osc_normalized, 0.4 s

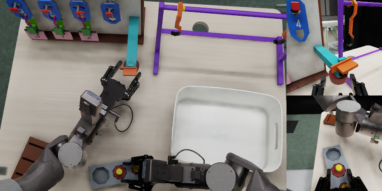R 189 54 49, 2 87 -50, 100 -2 0, 34. L 448 72 94, 87 -49 0, -49 -87 0, 53. Camera 124 9 975, 28 2 -96, 7 -100 0

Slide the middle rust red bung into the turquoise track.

[0.004, 0.068, -0.038, 0.000, 0.000, 0.000, 0.02, -0.075, 0.042, 0.001, 0.000, 0.000, 0.000, -0.53]
